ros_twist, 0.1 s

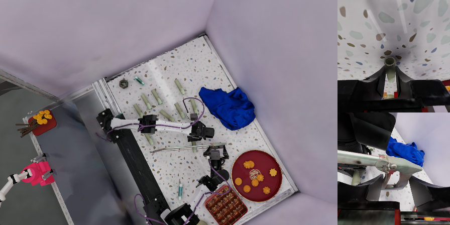R 459 -140 145, 59 78 -19, 79 -51 35, 71. L 381 -40 23, 1 1 -100, 91 -42 1, 25. Camera 219 -13 1434, 9 13 -99, 84 -54 0

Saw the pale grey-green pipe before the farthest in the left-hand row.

right_twist: {linear: {x: -0.001, y: -0.003, z: -0.001}, angular: {x: 0.00, y: 0.00, z: 0.00}}
right_gripper: {position: 0.030}
left_twist: {linear: {x: 0.000, y: 0.000, z: 0.000}, angular: {x: 0.00, y: 0.00, z: 0.00}}
left_gripper: {position: 0.000}
